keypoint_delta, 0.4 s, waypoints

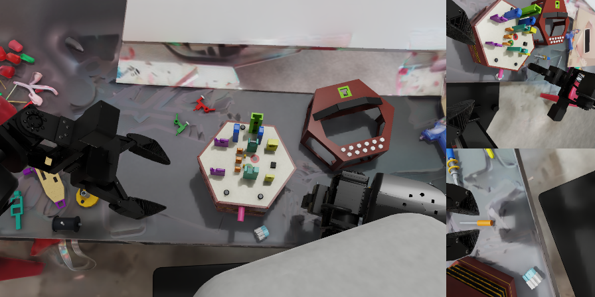R 211 848 138, 4 99 12, -96 0 29, 21. L -98 656 146, 72 68 -13, -1 -17 -98, 81. Camera 914, 0 95 31, 100 0 0

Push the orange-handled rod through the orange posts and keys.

R500500500505500499496500502 L552643440558453553503469552
